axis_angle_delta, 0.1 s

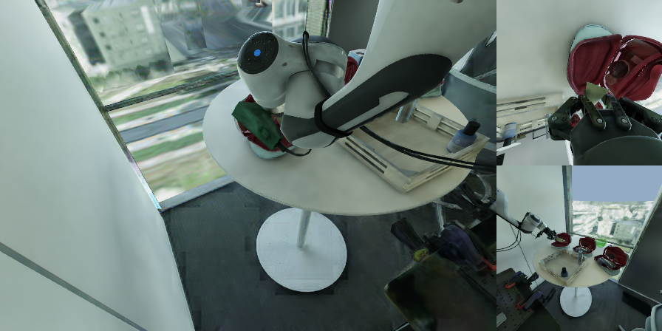R 647 229 108, 45 -47 -76, 89 31 34, 36. Camera 146 562 500, 67 -26 -70, -43 -90 -8

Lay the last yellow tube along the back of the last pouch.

position: 2.6 1.5 -1.6; rotation: -0.42 -0.76 -0.50 9.1; gripper: 0.0
